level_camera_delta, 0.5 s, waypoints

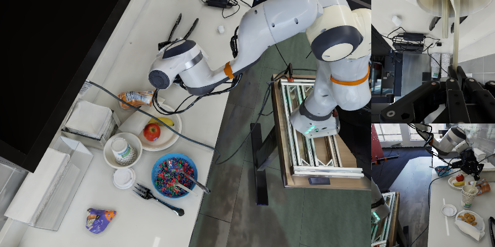R -38 800 770, 14 45 88, -99 2 15, 7. Camera 1027, -1 90 45, 100 1 0

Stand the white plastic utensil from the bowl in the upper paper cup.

R495546492499498502493
